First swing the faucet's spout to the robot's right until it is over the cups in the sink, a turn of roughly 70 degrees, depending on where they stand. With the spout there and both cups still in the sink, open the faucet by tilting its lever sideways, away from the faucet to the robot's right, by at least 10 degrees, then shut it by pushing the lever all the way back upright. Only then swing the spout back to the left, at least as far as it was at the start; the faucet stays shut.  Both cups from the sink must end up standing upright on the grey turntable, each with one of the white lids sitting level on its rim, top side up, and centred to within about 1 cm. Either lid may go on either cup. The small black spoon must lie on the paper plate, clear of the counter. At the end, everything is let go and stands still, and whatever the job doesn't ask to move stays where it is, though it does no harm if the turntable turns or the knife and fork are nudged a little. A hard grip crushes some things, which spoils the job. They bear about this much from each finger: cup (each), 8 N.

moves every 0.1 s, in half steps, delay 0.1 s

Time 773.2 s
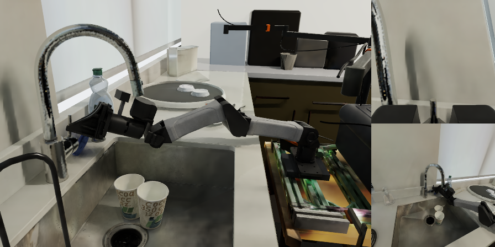C521 R418574437412462471462520590008

R505486516478492499493
R505484516484496501493
R504484514488498503493
R504484514488500503493
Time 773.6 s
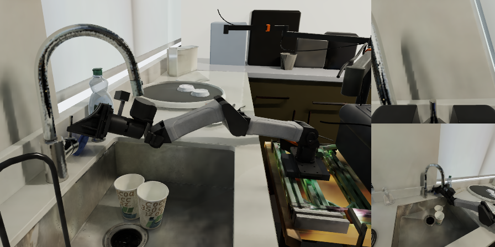C521 R418575437412463471460525588008

R505482511489500505493
R506482513489500505493
R504482514490500504493
R503482512490500504493
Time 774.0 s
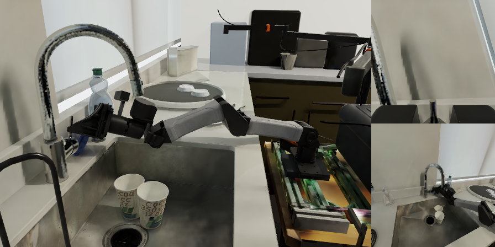C521 R418575437412463471460526588008

R505480511492500505493
R505480511492500505493
R503480508505508508493
R502478503520516513493
R501476494534520517493
R500474496540526519493
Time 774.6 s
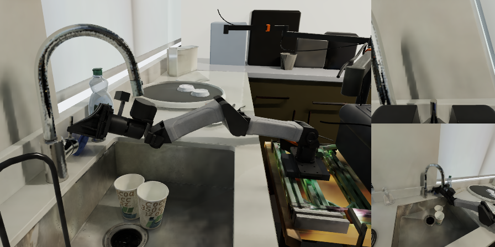C521 R418575437412462470461521590007

R499470491542526518493
R500468488539526518493
R500468486536522515493
R501470487526518512492
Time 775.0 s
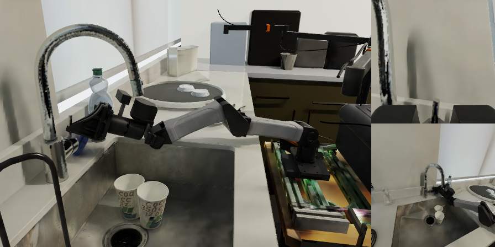C521 R418574436413462470466504594008

R503472486522516512492
R504470483521516511493
R504470481522514512493
R504472483516512511493
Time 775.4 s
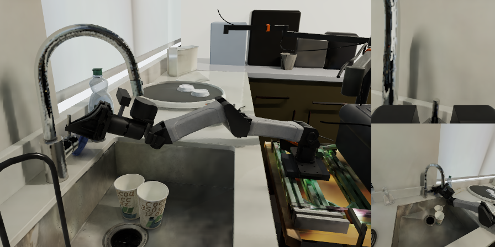C521 R417573435412462471470496595008

R505474485513510509493
R505474490508508509493
R505476490508508509493
R505476490508508509493
R504476488508508509493
R505476490508508509493
R505476490508508509493
R505476490508508509540
R505476490508508509540
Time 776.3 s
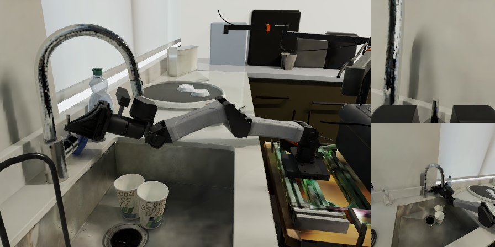C521 R417572435412462471471493595013

R505476490506506510540
R503482493504506507536
R499488503502506503517
R497500511500506500509
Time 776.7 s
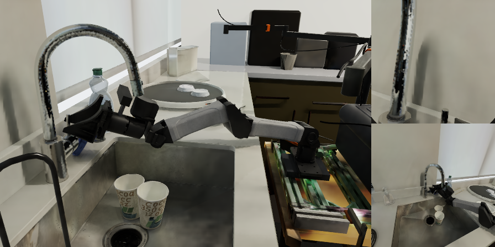C521 R419568431414459470472489595073

R496510512
R496512509
R497512507
R498512504
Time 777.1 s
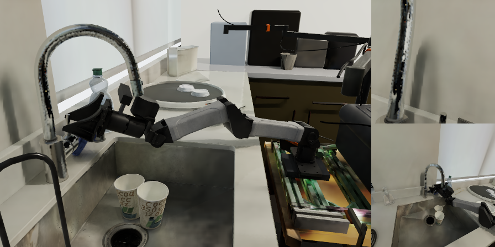C521 R418568432413459472474489596070

R506504506494496501500
R516496507489492505500
R524492508484488505500
R533472508479484508500
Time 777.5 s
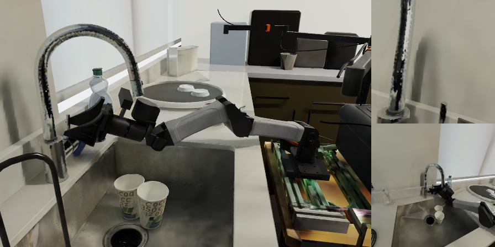C521 R419574432413461472473491596070

R542454514479482511500
R548448517480482513500
R557456519487482510500
R563470515494480506500
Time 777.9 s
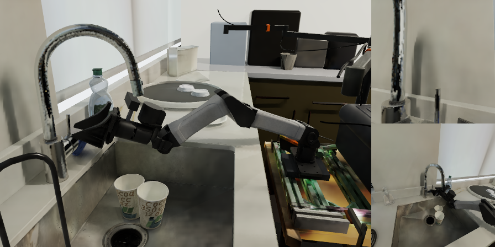C521 R425574436413459473470500595070

R578476508501476502475
R591474502502474499475
R581468497503476501487
R584460495503476501508
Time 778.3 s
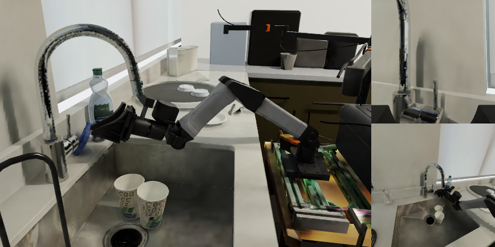C521 R437576440413464467464500593047

R586466494503476498500
R597480496504474491500
R568482495501478494500
R567480491503474493478
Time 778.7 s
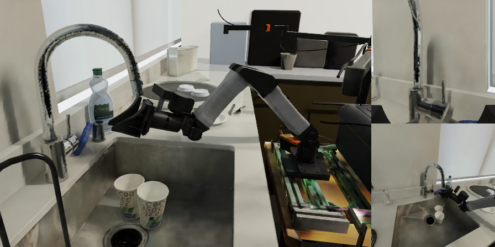C521 R449573441414468460458500591044

R574478489504468488478
R593484487507462481489
R569484485505468485509
R574472482507462481500
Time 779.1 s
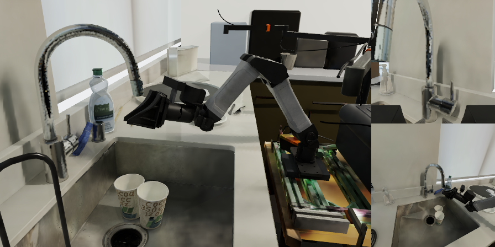C521 R460566442418470451449499586022

R587476476510454470500
R599474478513448461500
R603456480513448464500
R567448472510458470500
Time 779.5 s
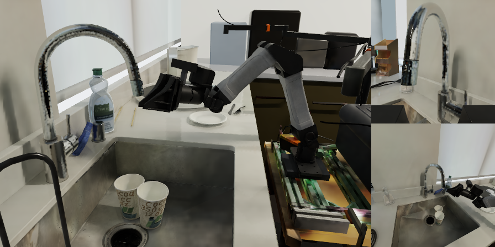C521 R472554441426477437435498576021

R534452460506470475500
R498458452503478479500
R483460450502484485500
R489482455500486486500
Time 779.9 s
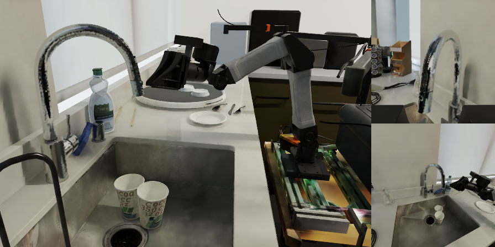C521 R474539438431478431429497571021

R492514465501488483500
R492550479502490477500
R490558485502492477500
R492552484502492480500
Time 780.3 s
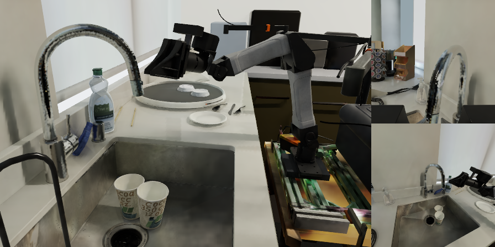C521 R474535436433478429428496569021

R493548485503492482500
R493544485502492485500
R495530489500494488500
R501510490500494496500
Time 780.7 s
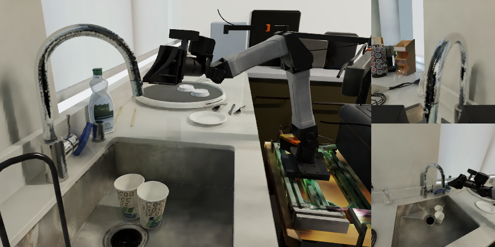C521 R473542435432484428427502568021

R503490493
R503482498
R502486499
R501494502
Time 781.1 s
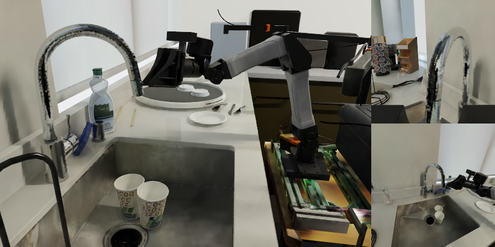C521 R473542434434484427426502567021

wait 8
R487496494500504500500
R474494485500506500500
R471490469499512503500
R471494457497520502500
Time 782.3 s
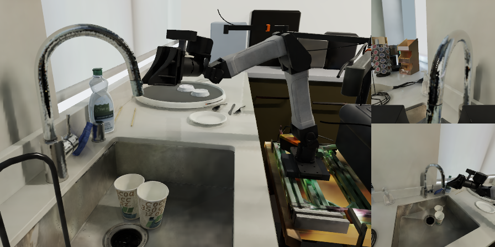C521 R473540432435483426425501566021

R478506443497528499500
R480508434497532499500
R474508432497538502500
R465508437498542504500
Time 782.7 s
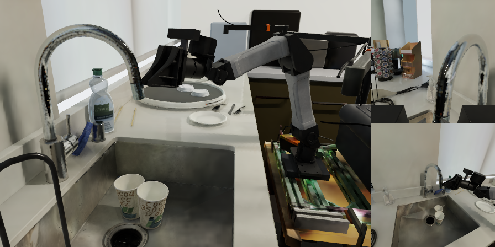C521 R475538416433480428427502568021

R462508469499538503500
R457508468499534503500
R452508461499532503500
R454508472499528503500
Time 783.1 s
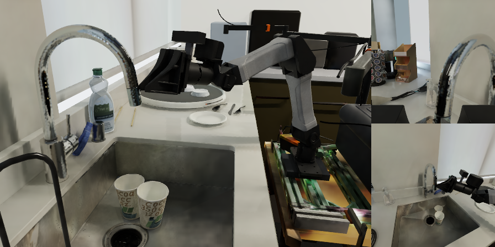C521 R474538405429478433431502573021

R448508469500530504500
R446508466501530502500
R449508475501526502500
R440508479501530502500
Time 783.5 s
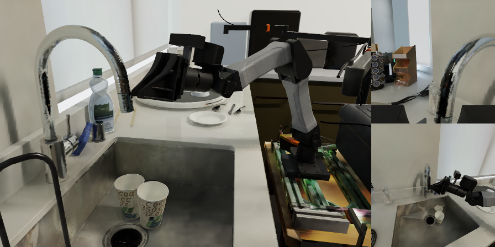C521 R471538393427476436434502575021

R440508472503528501500
R443508481503526501500
R442512487503526501500
R445512487504524500500
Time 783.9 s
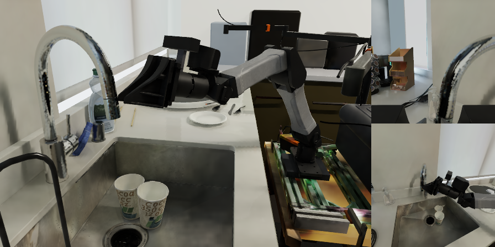C521 R467538384425474439437502577021

R440512483504524500500
R442514487503524498500
R448516497503522498500
R453516504503522498500
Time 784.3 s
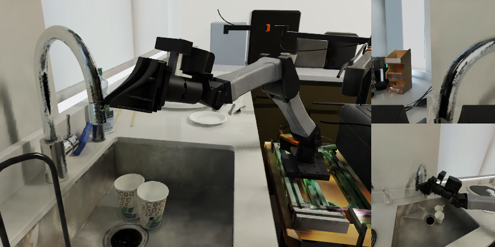C521 R461537377424472441439501579021

R458514508503520498500
R460512511504520500500
R462512514504520500500
R465508515504518500500
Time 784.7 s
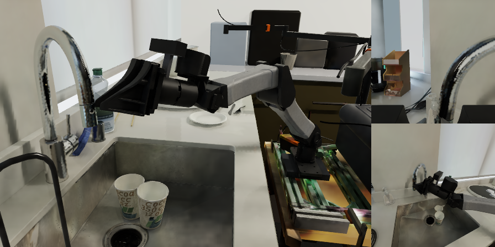C521 R459537374423471443440501580021

R465506515503518501500
R465504515503518501500
R468504517501518502500
R473506521503516501500
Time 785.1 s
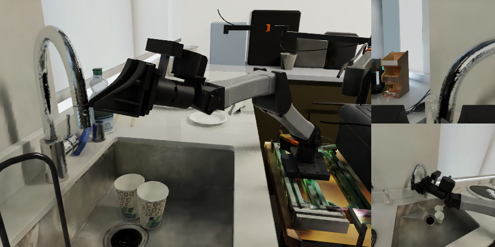C521 R456537373423470444441501580021

R479508523503516498500
R480508524503516498500
R479508523503516498500
R479514520503514498500
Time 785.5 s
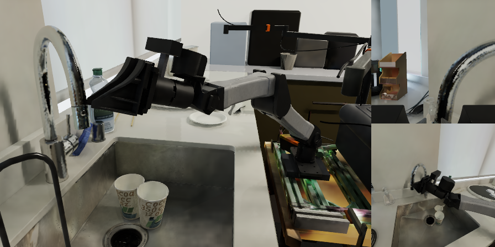C521 R456536374422469446443501582021

R483516515505510497500
R486524508504506495500
R489528505506504494500
R492524503504502495500
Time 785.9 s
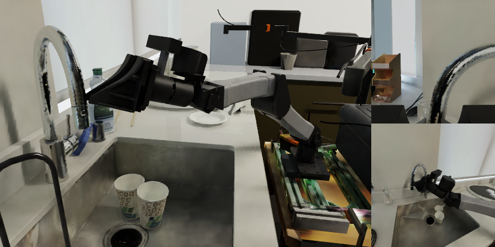C521 R454535375420469449446500584021

R497514499
R499506498
hold
hold
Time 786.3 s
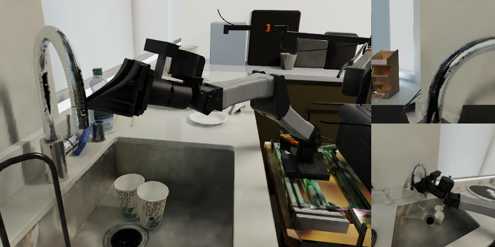C521 R453538376419471450447500585021

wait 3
R511492503498498504500
R520486509495498508500
R531490516495498508500
R543476527495498508500
R558458539495500508500
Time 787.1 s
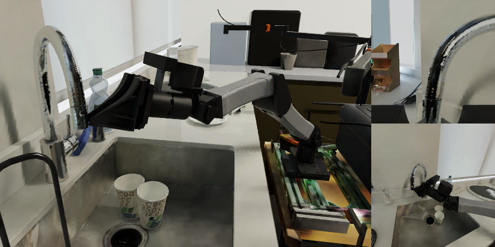C521 R454548376418476448447500585021

R571430550492500510500
R576408565494502509500
R574400577493502504500
R565408577496504500500
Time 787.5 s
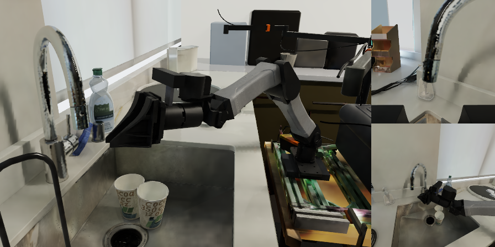C521 R462558382416488447447499585021

R559430583500504493500
R558462582507504481500
R552486569511502476500
R555504565513502471500
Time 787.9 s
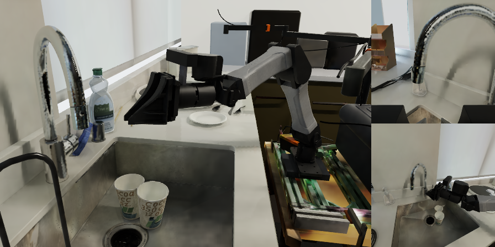C521 R469551396413495451451499587021

R559518564515500467500
R560524559515500467500
R559530557516500469507
R562536553516500469507
